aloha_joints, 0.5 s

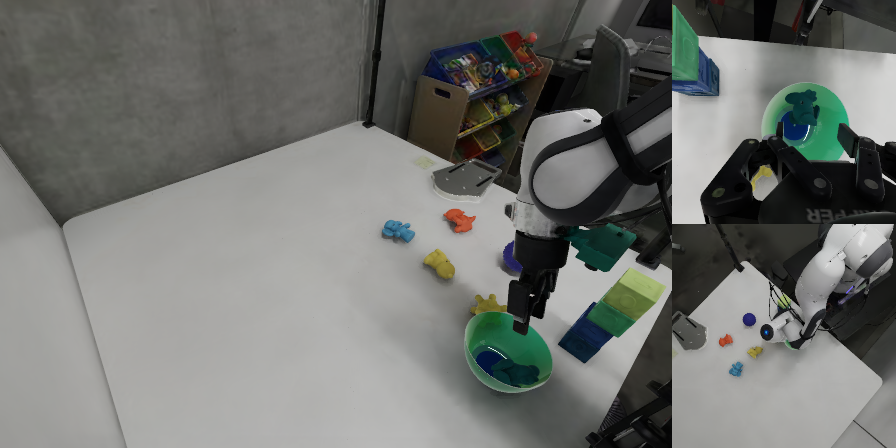R joints 5 23 2 -134 13 134 -15, 403 84 147, -38 13 -91, -17 96 21, 66. Camera 283 534 641, 66 -36 -66, -46 -89 2
[0.084, 0.396, 0.036, -2.335, 0.229, 2.334, -0.269, 0.76]

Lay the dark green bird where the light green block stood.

[0.115, 0.465, 0.048, -2.332, 0.249, 2.415, -0.221, 0.75]
